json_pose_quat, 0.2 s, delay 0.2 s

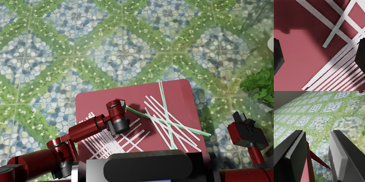R 290 -441 201, 93 0 -37, -16 -90 -40, 23. L 321 95 81, 0 0 -100, -97 26 0, 78. Camera 13 19 1246, 38 -2 -93, -6 -100 -1
{"right": {"position": [0.290, -0.441, 0.201], "rotation": [0.122, -0.807, 0.182, -0.549], "gripper": 0.023}, "left": {"position": [0.321, 0.095, 0.081], "rotation": [0.001, 0.610, -0.793, -0.002], "gripper": 0.078}}

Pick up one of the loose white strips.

{"right": {"position": [0.290, -0.441, 0.203], "rotation": [0.244, -0.745, 0.362, -0.504], "gripper": 0.018}}
